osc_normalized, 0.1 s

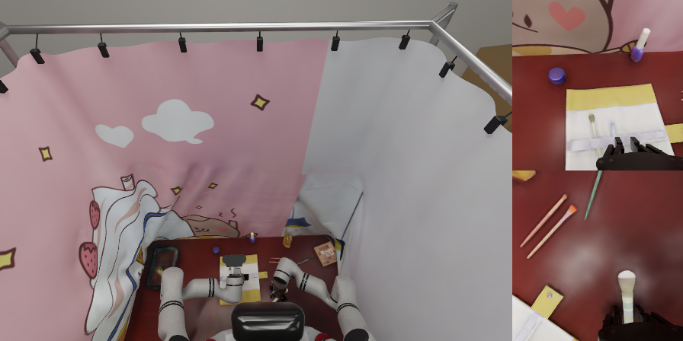R 265 -76 15, 0 0 -100, -77 -64 0, 27. L 354 98 54, 41 -1 -91, -3 -100 -1, 17. Camera -56 33 1316, 64 -2 -77, -3 -100 0

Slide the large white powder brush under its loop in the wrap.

[0.009, -0.014, 0.068, -0.002, 0.002, -0.007, 0.12, -0.121, -0.059, 0.034, 0.005, 0.058, -0.107, 0.42]
